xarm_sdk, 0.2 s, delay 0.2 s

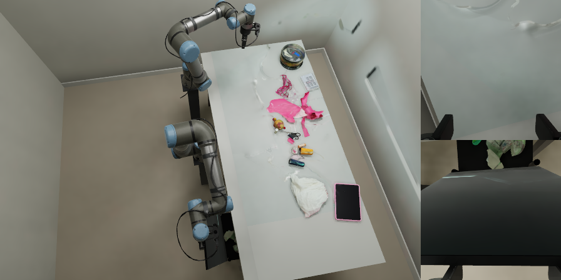R -99 -878 217, -1 0 -100, -6 -100 0, 88. L 406 376 299, -1 0 -100, -28 -96 0, 88. Camera -65 -995 1866, 6 39 -92, 99 -16 0
right.set_servo_cartesian([-99.3, -878.1, 217.1, -179.8, 0.6, -3.5])
right.set_gripper_position(850)
left.set_servo_cartesian([406.5, 376.4, 298.6, -179.9, 0.3, -16.0])
left.set_gripper_position(850)

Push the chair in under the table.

right.set_servo_cartesian([-72.4, -879.1, 217.5, -179.8, 0.7, -3.0])
left.set_servo_cartesian([406.4, 376.2, 298.4, -179.9, 0.4, -16.0])
